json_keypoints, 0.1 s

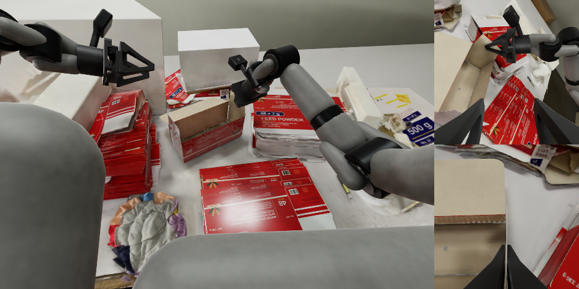R 644 -35 126, 52 30 -80, 49 -87 -1, 2. L 533 202 295, 31 -88 -36, -56 -47 68, 49. Base. Camera 59 61 543, 68 -4 -73, -4 -100 1
{"right": {"points": [581.9, -71.0, 222.6, 638.7, -25.6, 126.5, 649.4, -44.8, 126.3]}, "left": {"points": [495.9, 307.7, 337.9, 513.9, 185.7, 318.4, 552.0, 218.2, 271.4]}, "base": [0.0, 0.0, 0.000]}

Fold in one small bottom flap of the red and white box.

{"right": {"points": [583.7, -67.6, 220.1, 632.1, -10.4, 123.1, 656.6, -53.9, 122.5]}, "left": {"points": [495.9, 307.5, 338.4, 513.7, 185.4, 319.1, 552.1, 218.1, 271.7]}}
